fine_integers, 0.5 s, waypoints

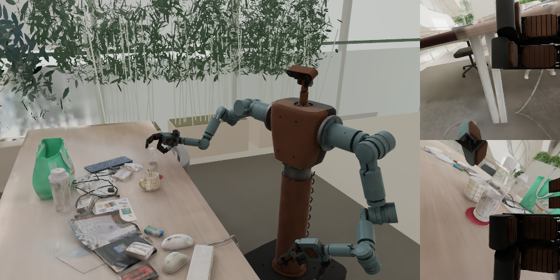R 438 -646 143, 58 65 -49, -68 72 15, 113, tips -76 -53 120, -111 -181 110, -86 -193 106, -14 -82 62, 5 -92 52. L 364 363 -104, 82 33 -47, 33 -94 -9, 147, tips -81 47 121, -118 210 87, -92 222 82, -12 82 61, 8 92 53. Base. Camera 1378 1144 927, -55 -76 -34, -81 58 0
43808,-64596,14299,-7056,20230,6097,11321,-7620,-5326,12025,-11079,-18134,10971,-8599,-19341,10588,-1415,-8154,6150,537,-9183,5238,36408,36300,-10375,-24730,-3574,-14585,14670,-8074,4705,12075,-11809,21041,8676,-9228,22211,8201,-1207,8228,6083,835,9175,5278,0,0,0

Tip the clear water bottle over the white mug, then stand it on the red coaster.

43625,-64510,14435,-7056,20230,6097,11584,-7601,-5337,12018,-11046,-18080,10999,-8568,-19285,10618,-1415,-8163,6169,538,-9195,5270,36406,36306,-10357,-24733,-3577,-14590,14671,-8075,4706,12075,-11810,21042,8675,-9228,22212,8199,-1208,8239,6107,835,9177,5283,0,0,0
